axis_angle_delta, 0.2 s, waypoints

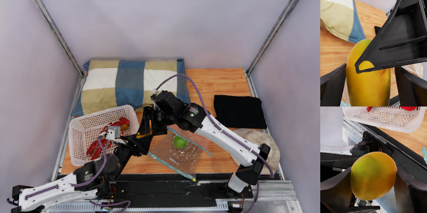R 192 97 293, 13 72 -68, 21 -70 -69, 57. L 177 102 297, 89 -45 -7, -32 -72 61, 69. Camera -87 32 985, 50 0 -87, -1 -100 -1

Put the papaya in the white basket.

right position: 0.6 0.0 0.3; rotation: 0.32 -0.89 -0.32 1.3; gripper: 5.3
left position: 0.4 0.2 -0.2; rotation: 0.91 0.32 -0.26 2.6; gripper: 6.4
